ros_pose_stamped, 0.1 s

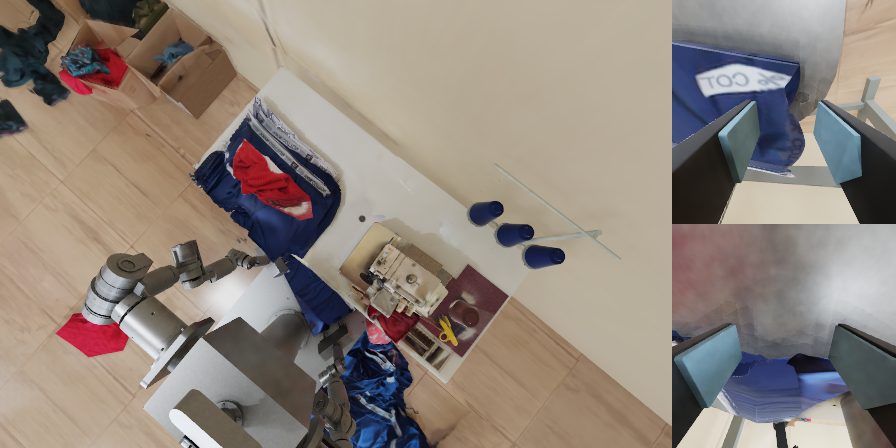R 136 -151 -332, 17 27 -95, -97 24 -10, 70. L 240 226 -322, 26 -19 -95, 29 95 -11, 44. Camera 369 26 1308, 9 7 -99, 63 -78 0
right_pose: {position: {x: 0.1358, y: -0.1514, z: -0.3323}, orientation: {x: -0.615, y: 0.772, z: 0.055, w: 0.152}}
right_gripper: {position: 0.0697}
left_pose: {position: {x: 0.2403, y: 0.2264, z: -0.3223}, orientation: {x: 0.135, y: 0.977, z: -0.077, w: 0.145}}
left_gripper: {position: 0.0436}

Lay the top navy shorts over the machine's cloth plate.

right_pose: {position: {x: 0.1357, y: -0.1515, z: -0.3323}, orientation: {x: -0.615, y: 0.772, z: 0.056, w: 0.153}}
left_pose: {position: {x: 0.2403, y: 0.2263, z: -0.3242}, orientation: {x: 0.135, y: 0.977, z: -0.074, w: 0.146}}
left_gripper: {position: 0.0443}
